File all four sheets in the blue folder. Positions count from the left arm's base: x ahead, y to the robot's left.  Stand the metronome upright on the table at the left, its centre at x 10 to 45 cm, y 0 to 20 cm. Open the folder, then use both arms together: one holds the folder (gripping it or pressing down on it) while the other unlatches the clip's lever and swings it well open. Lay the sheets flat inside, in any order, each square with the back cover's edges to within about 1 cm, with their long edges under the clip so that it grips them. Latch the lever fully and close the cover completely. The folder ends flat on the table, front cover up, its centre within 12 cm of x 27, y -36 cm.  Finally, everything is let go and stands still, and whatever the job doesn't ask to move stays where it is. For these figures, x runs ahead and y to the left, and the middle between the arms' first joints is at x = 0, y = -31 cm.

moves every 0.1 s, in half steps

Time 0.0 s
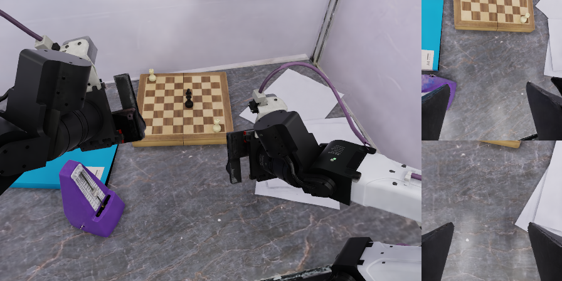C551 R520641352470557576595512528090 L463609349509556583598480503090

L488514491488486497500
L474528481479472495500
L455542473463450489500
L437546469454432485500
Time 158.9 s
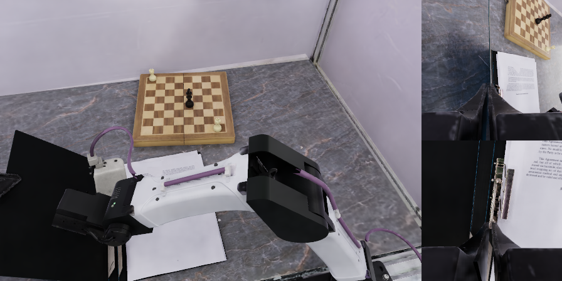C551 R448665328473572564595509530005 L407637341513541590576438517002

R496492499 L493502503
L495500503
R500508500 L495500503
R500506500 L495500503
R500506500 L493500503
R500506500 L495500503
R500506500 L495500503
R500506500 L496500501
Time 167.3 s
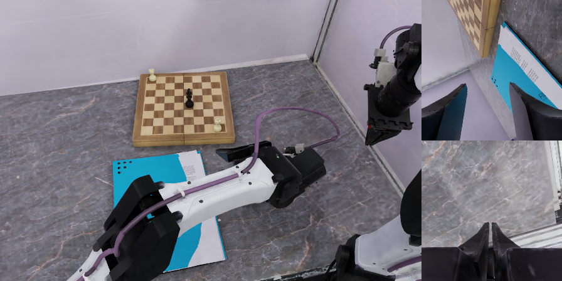C551 R587635364510593535598497481005 L510656364465547581514588454050

L504486501
L503486503
L501486502
L501494502
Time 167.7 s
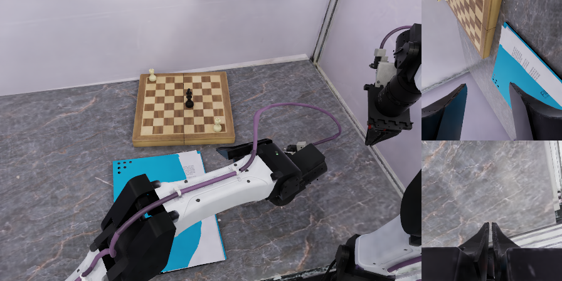C551 R587635364510593535598497481005 L511654364467549581514587453050

hold
L501506502
L501506502
L501506502
L501506502
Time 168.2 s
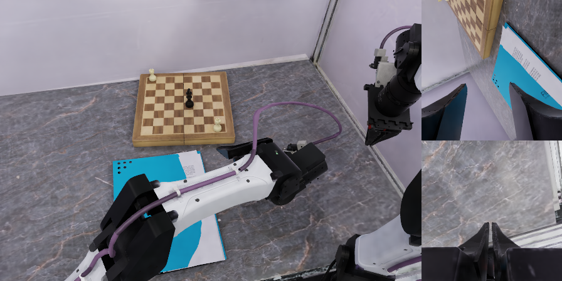C551 R587635364510593535598497481005 L511654364468549581515587453050

L500506502
L500504502
L500506502
L498506501
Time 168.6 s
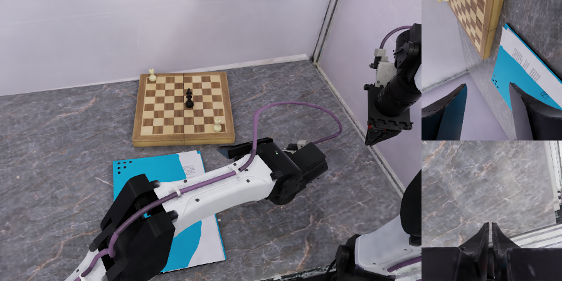C551 R587635364510593535598497481005 L511654364468549581515587454050

L498504501
L498504501
L498504501
L498504501
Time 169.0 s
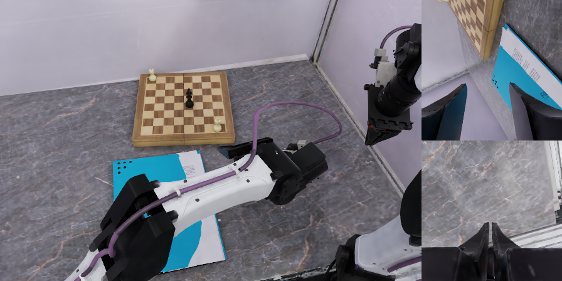C551 R587635364510593535598497481005 L511654364468549581516587454050

L498504501
L498504501
L498504500
L498504500
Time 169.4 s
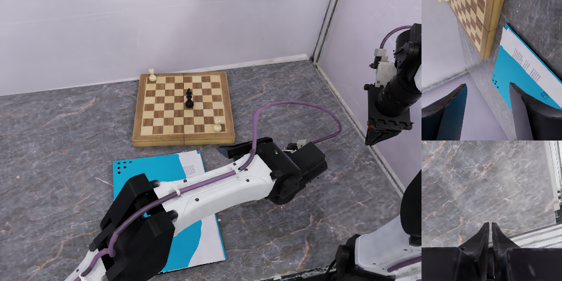C551 R587635364510593535598497481005 L511654364468549581516587454050

L500504500
L500504500
L500504500
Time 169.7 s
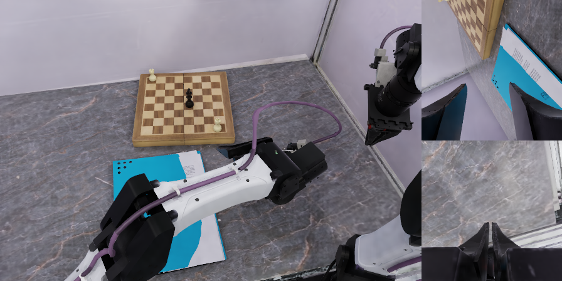C551 R587635364510593535598497481005 L511654364468549581516587454050

done
